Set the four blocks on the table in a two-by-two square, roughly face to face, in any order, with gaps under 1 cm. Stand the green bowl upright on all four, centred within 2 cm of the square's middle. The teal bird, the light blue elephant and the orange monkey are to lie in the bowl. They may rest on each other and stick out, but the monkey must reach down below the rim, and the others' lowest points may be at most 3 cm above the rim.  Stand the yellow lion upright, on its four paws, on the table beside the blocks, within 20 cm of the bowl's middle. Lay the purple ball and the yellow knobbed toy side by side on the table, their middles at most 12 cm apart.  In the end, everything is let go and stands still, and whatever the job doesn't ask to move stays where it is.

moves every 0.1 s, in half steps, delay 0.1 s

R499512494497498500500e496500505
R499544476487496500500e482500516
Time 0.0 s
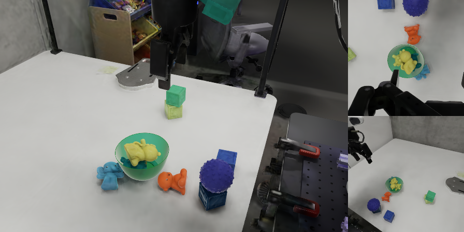C536 R500568375498599513466511407087e610458345

R500588453475492502500e462500530
R504638436463490503500e436502543
R520678436459490502500e409508547
R541702451465494502500e389514540
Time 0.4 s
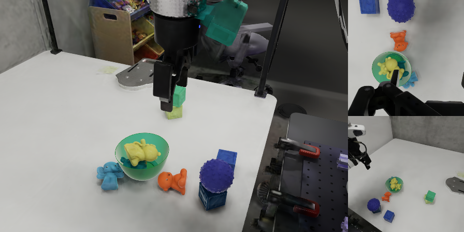C536 R501581368497600500469499405087e605458347

R566708480477498499500e376522524
R589696515493502499500e376528506
R607672550508504496500e384530486
R610636574521504497500e401532472
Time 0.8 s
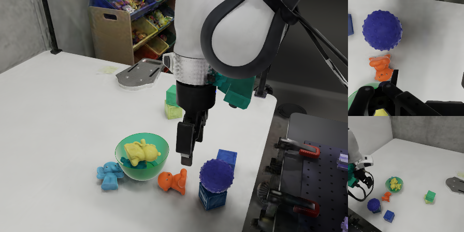C536 R515614364499599487468488406087e588461351

R597594584525504498500e421528463
R569556570524500499500e447520466
R536526548517498501500e471512478
R511508527509498502500
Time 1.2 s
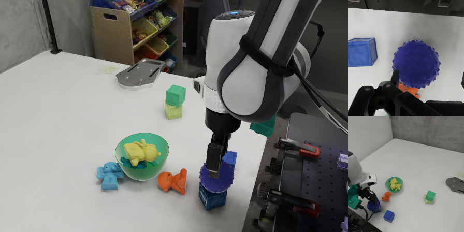C536 R528627374502600498465499406087e578464348

R500500516
R495498512
R495496512
R497496510
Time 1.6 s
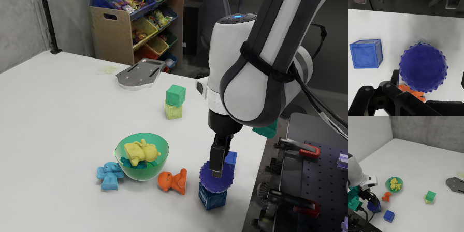C536 R528627375501600499466500406087e577465347

R496498507
R497498503
hold
hold
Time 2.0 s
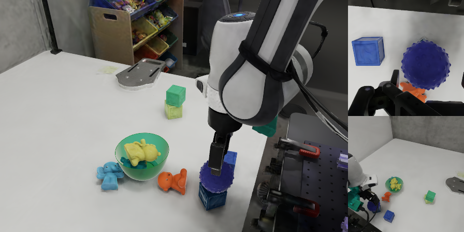C536 R528626376500600500466500406087e577465347

hold
hold
hold
R499526502
R497550503
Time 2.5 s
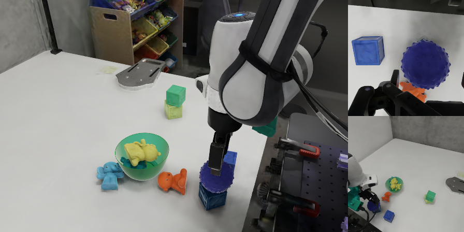C536 R528626375500600500466500406087e576465347

R496570505
R495582509
R491578508
R488570505
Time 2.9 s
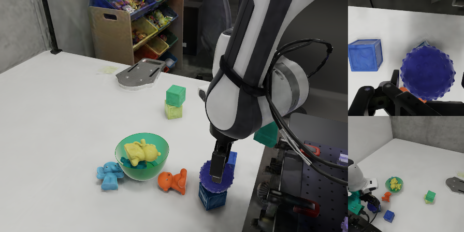C536 R529635376500600500466500406087e567470348

R485556503
R483542502
R483528502
R486518501
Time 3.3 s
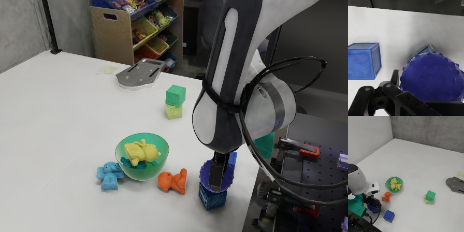C536 R529641376501600501466501406087e560475350

R487510500499500502483
R487508500499500502483
R487506500499502502485
R488506498499502502494
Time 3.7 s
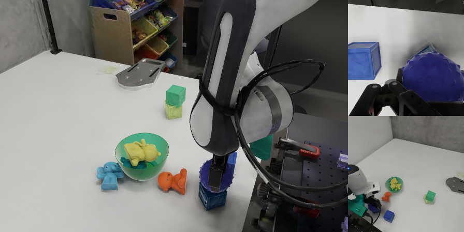C536 R529642376501600501467501406075e559476351

R490506499499502502495
R490506499499500502495
R490506499
R491506498
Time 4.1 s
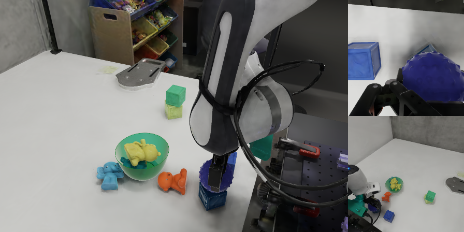C536 R529642376500600501466501406075e559476352

R491506498
R491506498
R491494498500500500460
R491480498
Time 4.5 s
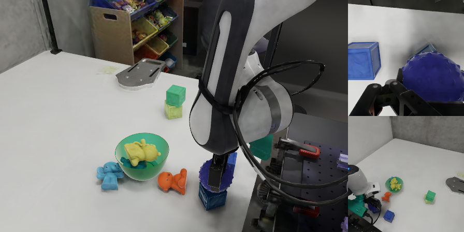C536 R529642376500600501466501406075e559476351

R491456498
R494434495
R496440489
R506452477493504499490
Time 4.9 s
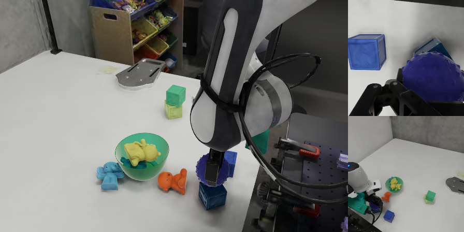C536 R525637380500600504468504405075e561474348

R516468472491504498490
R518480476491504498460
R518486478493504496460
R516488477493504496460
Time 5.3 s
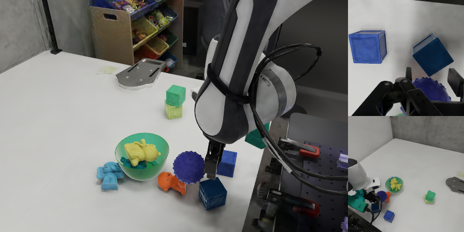C536 R526635378500600503467502405046e565471346

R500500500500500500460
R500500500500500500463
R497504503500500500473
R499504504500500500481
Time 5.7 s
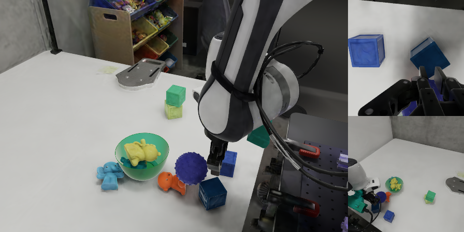C536 R527634377500600501467501406009e566471346

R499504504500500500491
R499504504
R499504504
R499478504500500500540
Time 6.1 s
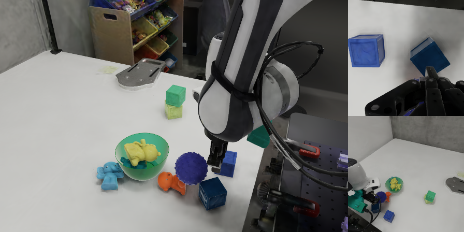C536 R527634377500600501467501406000e567470346

R499452504500500500540
R485438506500500500540
R470430498496502502540
R456448497496502502540
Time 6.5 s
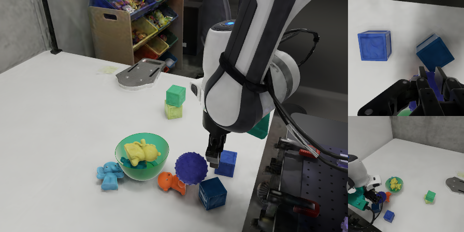C536 R525628380501600503468503405028e571468346

R451470503496502502540
R450488510499502502540
R457498514500502500540
R463506516501502498533
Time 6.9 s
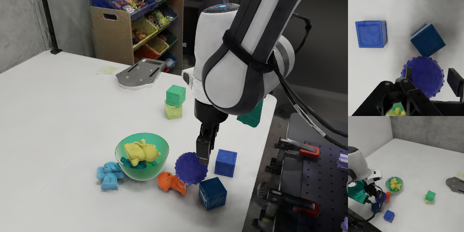C536 R519623380499600500468500405063e575466346

R466514519503502497524
R469518518503502497516
R469522516503500497507
R468522513
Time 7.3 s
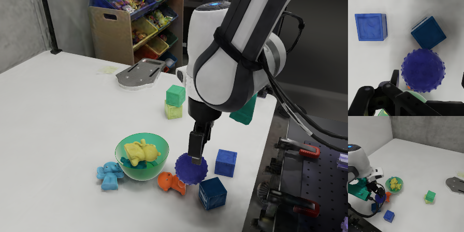C536 R517624381499600500467500406087e573467346

R468522513
R468522513
R474518512
R480516509
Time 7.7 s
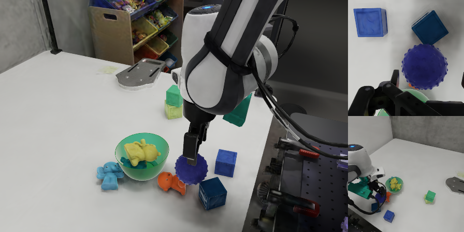C536 R514625382500600501466501406087e570468345

R484514507
R485512506
R486510504
R486510504
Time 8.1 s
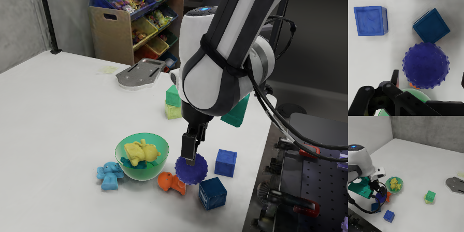C536 R514626383500600501466501406087e569469345

R486510504
R492508504
R495506503
hold
